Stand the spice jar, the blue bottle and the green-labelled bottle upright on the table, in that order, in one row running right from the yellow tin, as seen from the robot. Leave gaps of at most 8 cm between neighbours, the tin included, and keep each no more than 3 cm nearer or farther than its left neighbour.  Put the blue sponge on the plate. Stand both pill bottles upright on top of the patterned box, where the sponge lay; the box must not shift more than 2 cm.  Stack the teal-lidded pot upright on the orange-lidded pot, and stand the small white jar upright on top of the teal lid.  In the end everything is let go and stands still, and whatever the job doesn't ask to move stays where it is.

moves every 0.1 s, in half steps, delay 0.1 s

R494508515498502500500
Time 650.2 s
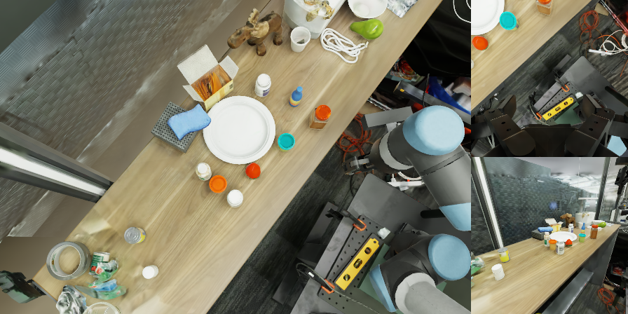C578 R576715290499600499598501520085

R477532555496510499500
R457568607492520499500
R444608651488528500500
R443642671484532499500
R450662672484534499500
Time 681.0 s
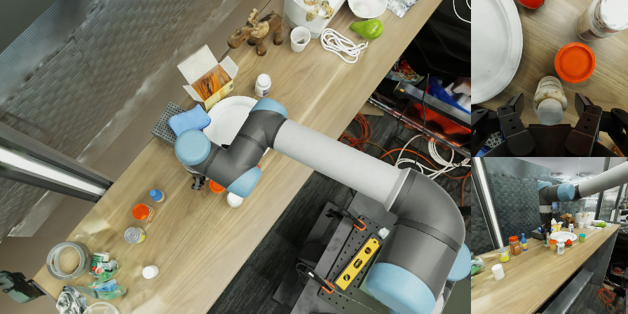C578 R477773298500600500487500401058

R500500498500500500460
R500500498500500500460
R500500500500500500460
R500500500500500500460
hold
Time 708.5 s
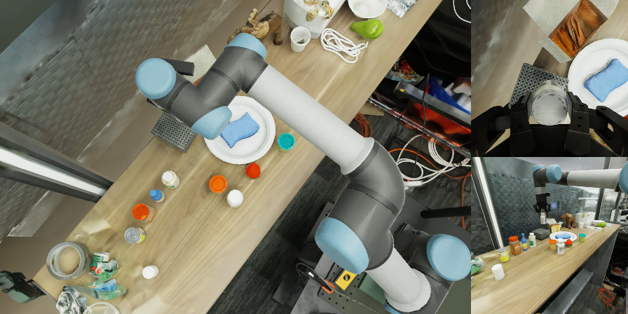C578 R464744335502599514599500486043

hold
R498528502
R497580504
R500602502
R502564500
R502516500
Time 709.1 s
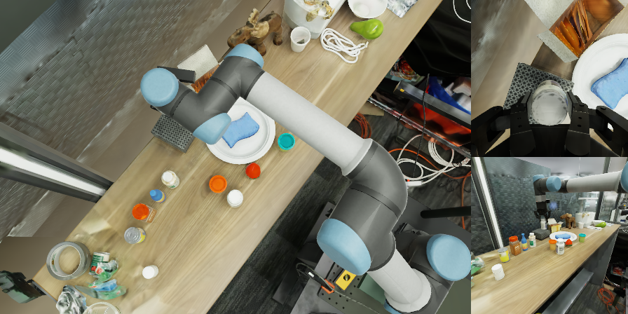C578 R463757336502599514599500486043

R502494500
R502494500
R500496500
hold
hold
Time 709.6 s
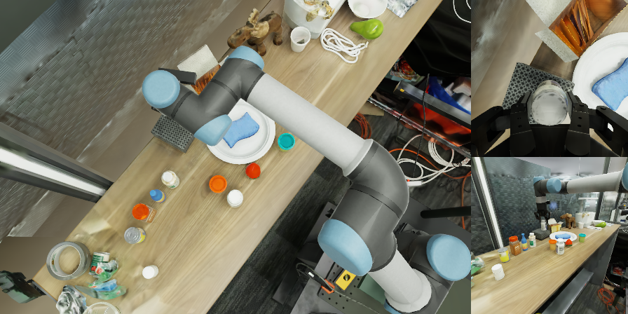C578 R464758336502599514599500486043

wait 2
R500504500
R500510502
R500510502500500500528
R500506500500500500528
R500504500500500498528
R500504500500500498522
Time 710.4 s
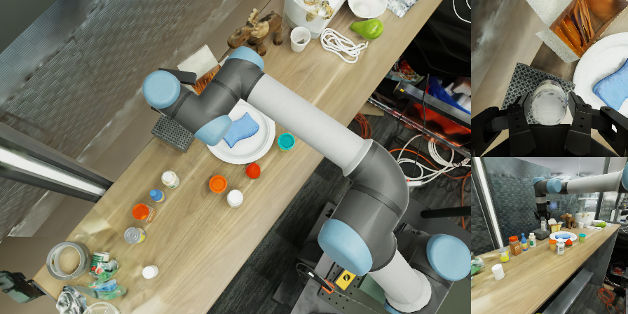C578 R463759336502599515599500486056

R500502500500500500509
R500504498
hold
hold
hold
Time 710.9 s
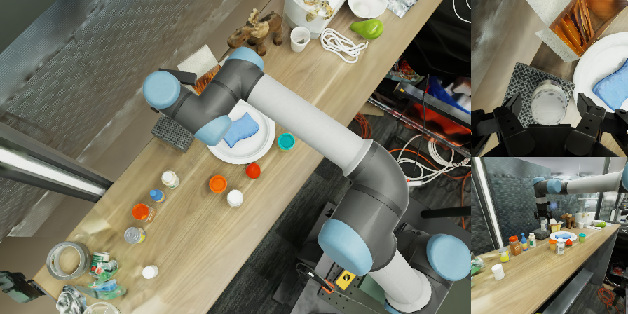C578 R464759336502599515599500486071

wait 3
R500488500
R500476500
R500466500
R500468500
R500468500
R500470502
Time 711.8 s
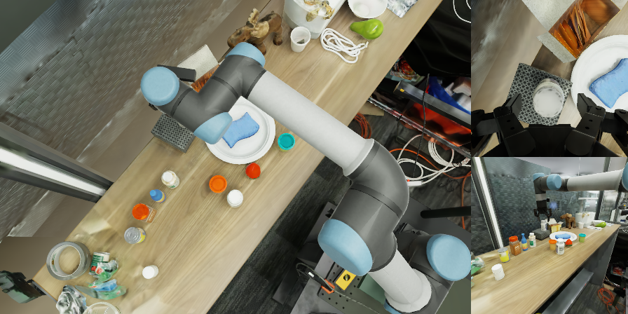C578 R464753336502599515599500486071

R498470502
R498474502
R500486500
hold
R500504500
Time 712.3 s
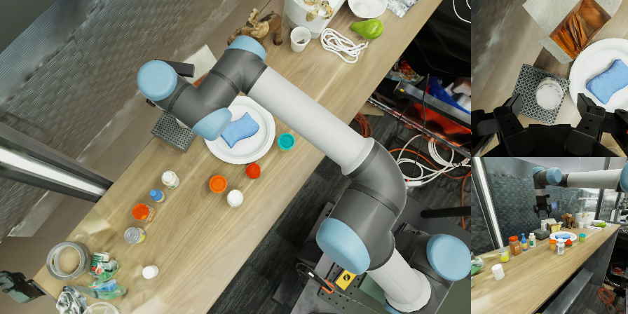C578 R464747336502599515599500486071

hold
hold
hold
hold
R503504496
R507506481496496499500
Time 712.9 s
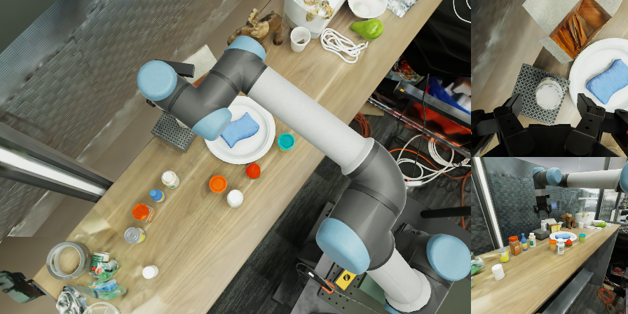C578 R464747336502599515599500486071

R517506458492492499500
R529506434490486498500
R540508413488484498500
R553514397484480499500
R563518384482480499500
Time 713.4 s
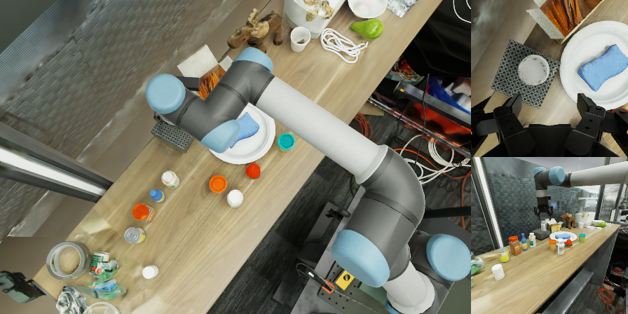C578 R469750323503600508600498495071

R574524376482478501500
R581526371482478501500
R585530372482478501500
R586530378484480501500
R582532389486482502500
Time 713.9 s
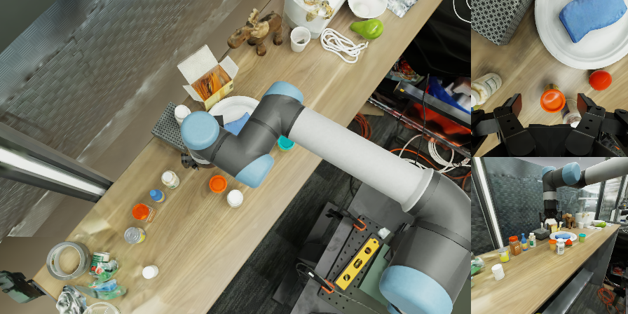C578 R487757296503600493599498512071

R574528404488486502500
R556522428490488500500
R536512453494494501500
R516502478
R505498493
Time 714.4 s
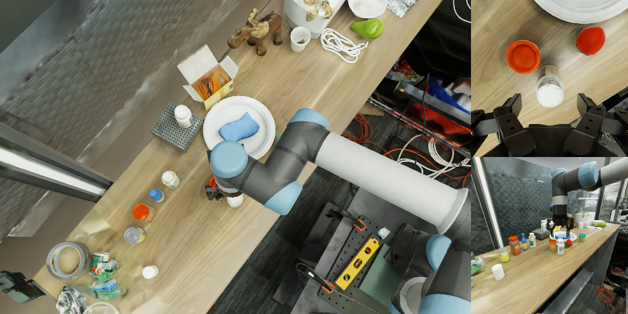C578 R500763279504599486598499521071

R500496498
R500496498
R500496498
R500496498
hold
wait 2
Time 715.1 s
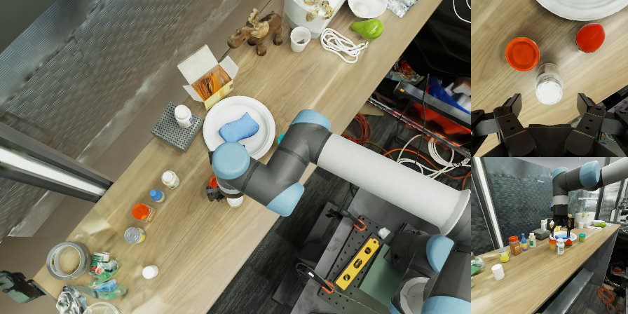C578 R500763278503599485598500521071

hold
R498524500
R498570500
R500590500
R502562500
R502522500
R500504500
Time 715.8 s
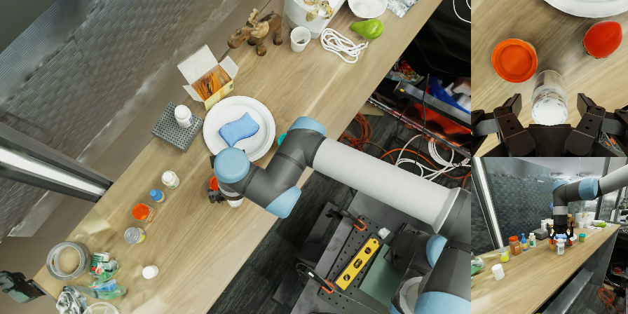C578 R500774278503599486598500521071

R500504500
hold
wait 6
R500500502500500500460
R500500502500500500460
R500500500500500500460
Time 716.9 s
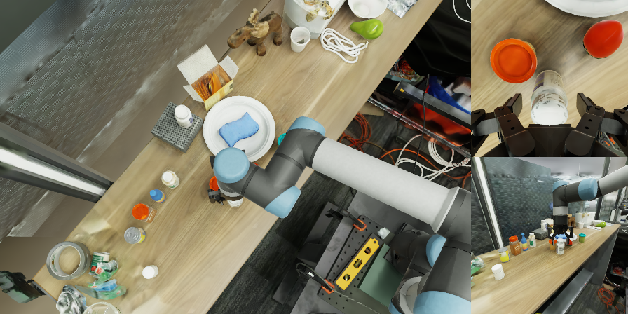C578 R500774278503599485598500521062

R500500500500500500460
R500500500500500500460
R500500500500500500460
R500500500500500500460
hold
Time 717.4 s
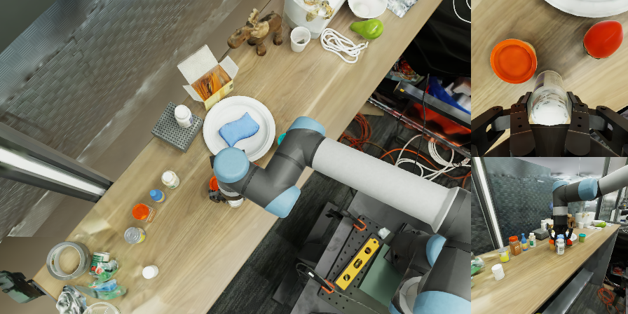C578 R500774278503599485598500521043

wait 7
R498462502
R498390502
R500358500
R502402498
R502466498
R500496500
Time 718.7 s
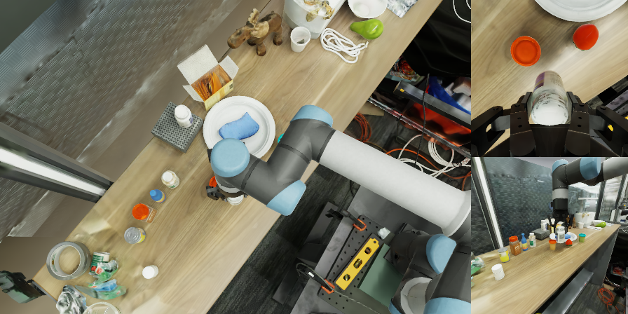C578 R500756278504599485598500521043

R500496500
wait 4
R495498505500502500490
R479494517500510500490
R456490538502524500490
R434490558502538500490
R417490574502548498490
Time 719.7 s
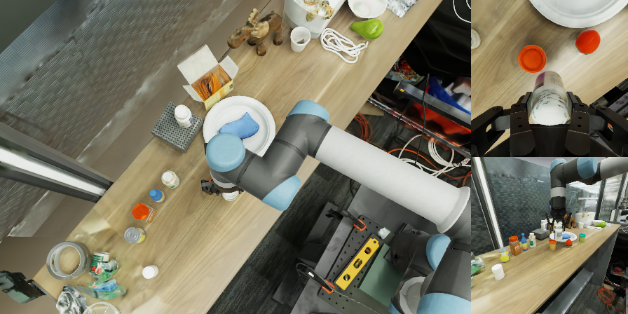C578 R495754282501599486599500512043

R407492587500556498490
R402494594500562498490
R403500600500564500490
R407506601500564500490
R413512600498564500490
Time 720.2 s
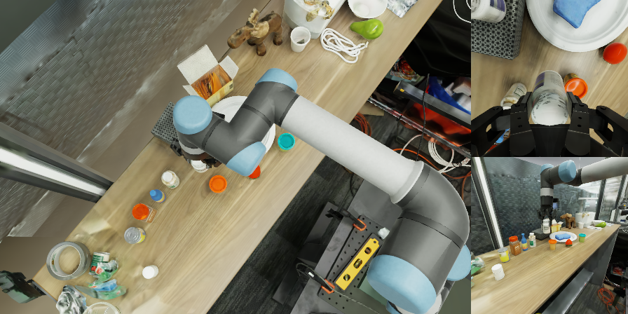C578 R474751302495599488594500467043

R423514591498560500490
R435518581498554500490
R449518567498546502490
R461518553496536501490
R477514533498522500490
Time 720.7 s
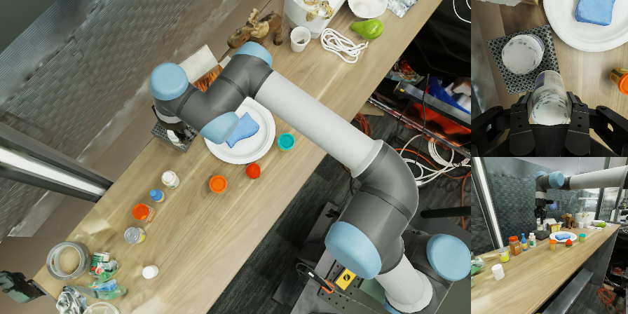C578 R459753321489599490572501431043

R490512515498510498490
R499510504
R500508502
R500508502
R500508502
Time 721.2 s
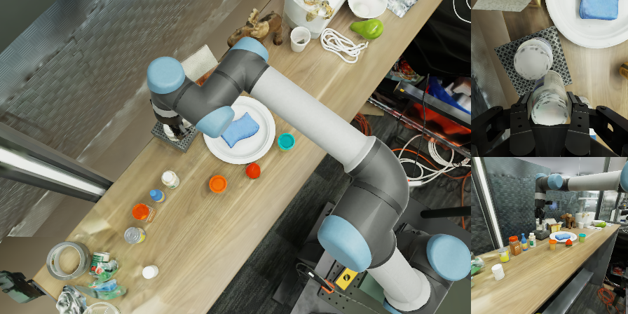C578 R457754323489599490567500426043

R502506500
hold
hold
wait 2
R500512502
R500524502
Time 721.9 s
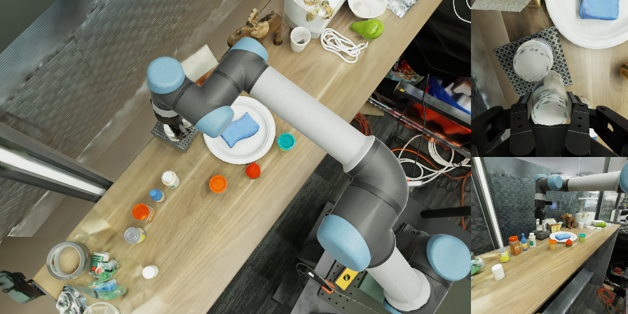C578 R457755324489599490567500426043

R500524500
R500516500
R500506500
R500502500500500500532
R500502498500500500532
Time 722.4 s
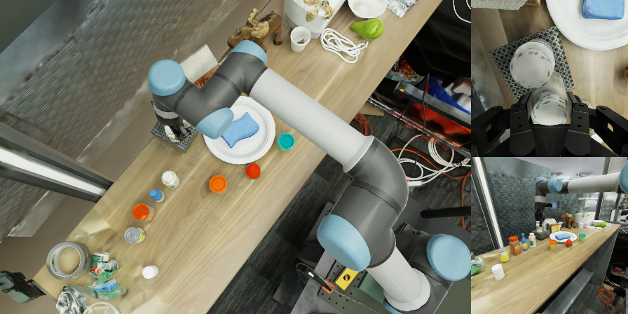C578 R457759324489599490567500426043

R500502500500500500532
R500500500500498500525
R500498500500498500513
hold
hold
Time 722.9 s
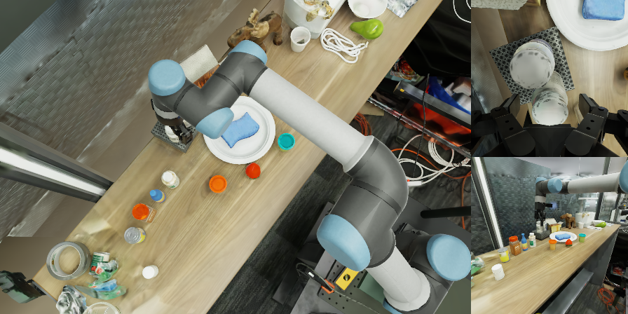C578 R457759324489599490567499426076

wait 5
R500488500
R500476500
R500468500
R500468500
R500468500
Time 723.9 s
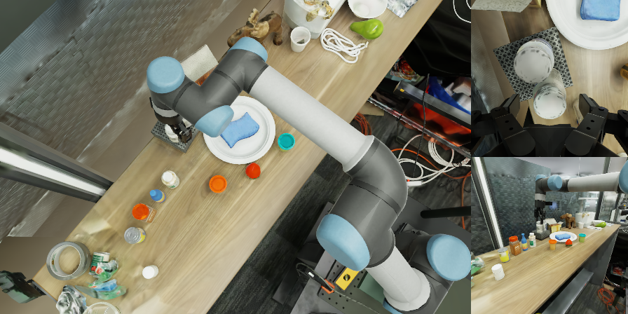C578 R457755324489599490567499426076

R500466500
R500466500
R500472500
R500486500
R500496500
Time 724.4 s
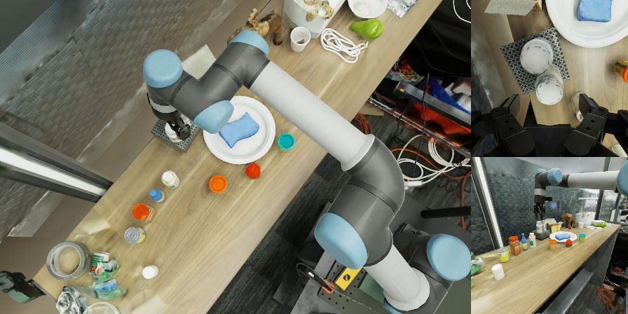C578 R457748324489599490567499426076

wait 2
R504500501
R515500506502504500500
R534500516502506498500
R557498523502510498500
R577498526503510496500
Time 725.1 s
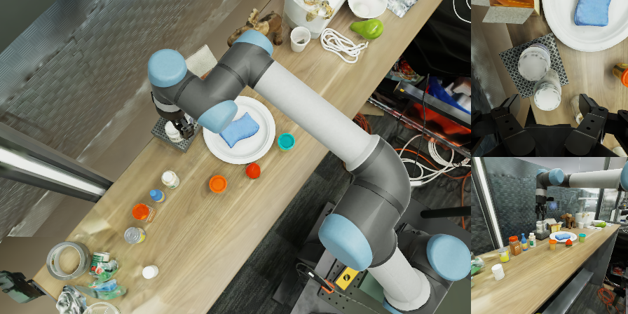C578 R460749325490599490566499425076

R595500527505512497500
R609504525505514495500
R622510519505516495500
R634516511505518495500
R641522502505518495500
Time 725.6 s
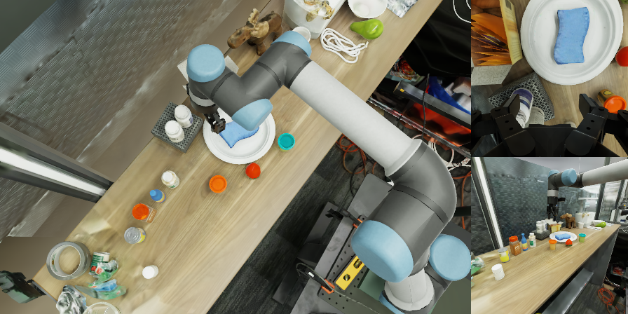C578 R483751331493600494558499418076

R647526495505518495500
R646532485505518495500
R643536476505518495500
R635540469505516495500
R623540465503514496500
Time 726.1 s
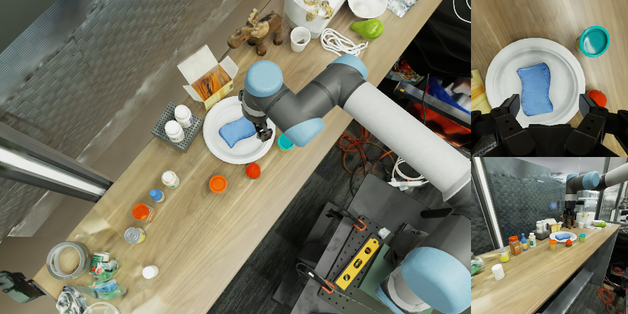C578 R515759328497600498546499411076

R609538465503512496500
R590532468503510496500
R567524474503508496500
R541514484502506498500
R519504493
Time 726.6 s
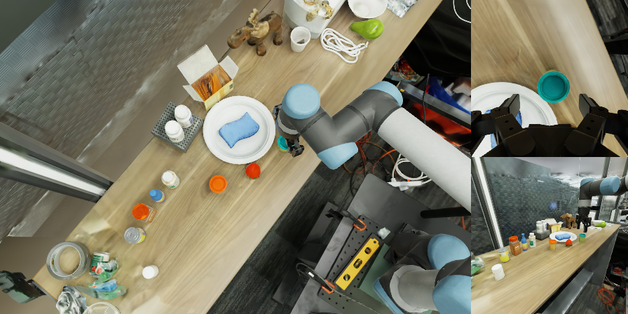C578 R536767321500600499539499408076

R506498499
hold
hold
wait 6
R500518500
R500550500
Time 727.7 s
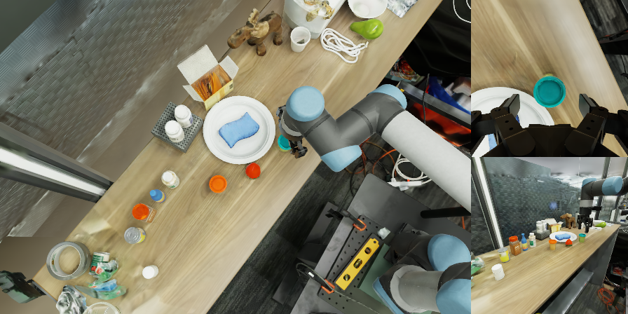C578 R538767320500600500538500407076

R500564500
R500544498
R500516500
hold
hold
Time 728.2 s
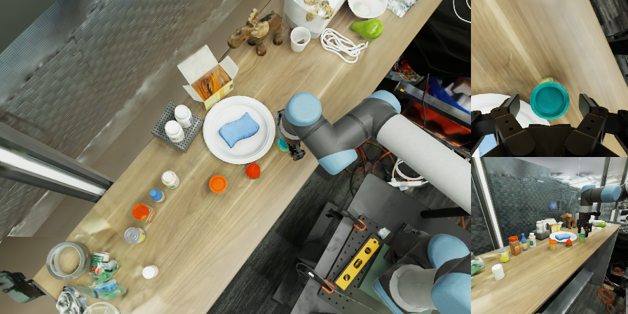C578 R538775320500600500538500407076

hold
R500502500500500500460
R500502500500500500460
R500502498500500500460
R500500500500500500460
R500502500500500500460
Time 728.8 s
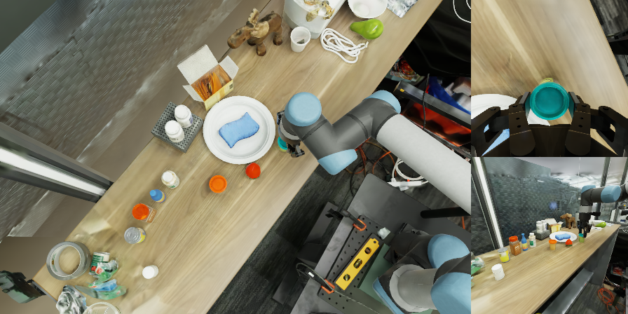C578 R538776320500600500537500407047

R500502498500500500460
R500502498500500500460
hold
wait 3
R500490498
R500478498
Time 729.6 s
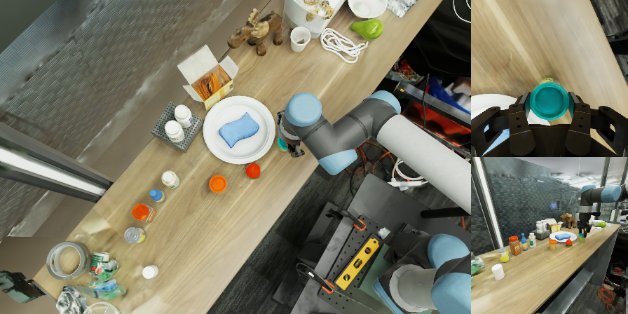C578 R538775320500600500537500407047

R500466500
R500464500
R498462502
R498462502
R498460502
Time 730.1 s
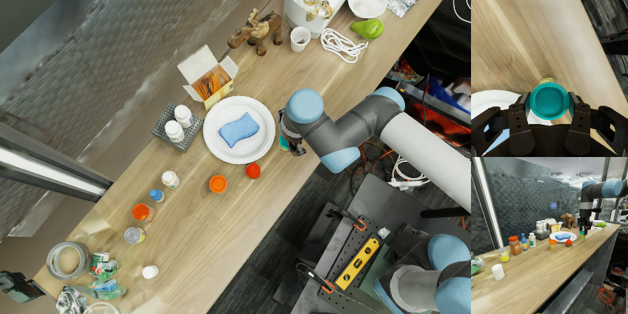C578 R538770320500600500537500407047

R498458502
R498458502
R498458502
R500472502
R498482502
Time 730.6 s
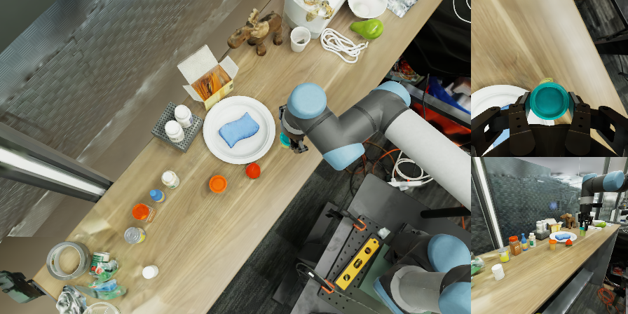C578 R538762320500600500537500407047

R498492502
R498492502
R500494502
R500494500
R500494500
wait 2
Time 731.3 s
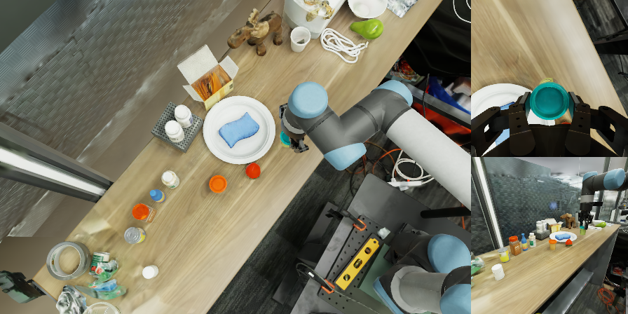C578 R538761320500600500537500407047

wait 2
R469496489500494500490
R391488458500478500490
R300482406498460500490
R246484353498450500490
R331492388498468500490
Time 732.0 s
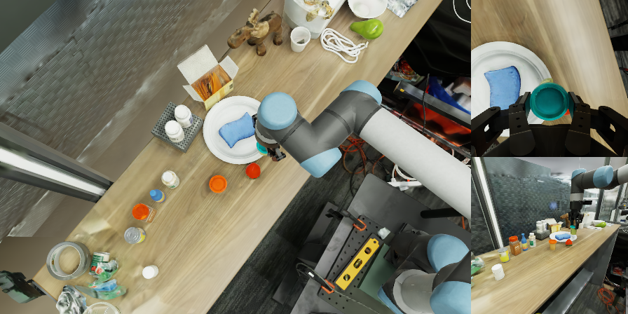C578 R515758310500600500552500414047

R358500384500472500490
R405504410500480500490
R419504424500482500490
R481504479
R500504500
